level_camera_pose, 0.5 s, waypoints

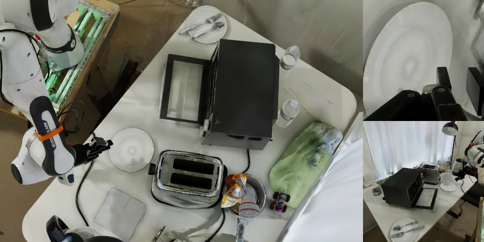R -268 1341 340, 65 63 42, 48 -77 41, 21. Camera 1449, 0 95 31, 100 0 0
R433835335565563542548423541021

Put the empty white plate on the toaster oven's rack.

R427842323570557542550418529022
